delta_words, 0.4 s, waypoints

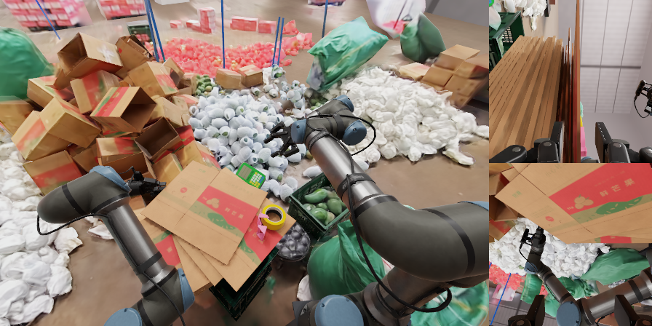R 102 561 598, -81 56 -16, 32 21 -92, 66. L -417 896 661, 99 -1 11, -1 -100 1, 33. Camera 1645, 1 73 68, 100 -1 0

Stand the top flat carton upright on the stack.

R right 0 tipaway 0 close 1 L right 20 up 2 near 3 tipleft 1 close 6
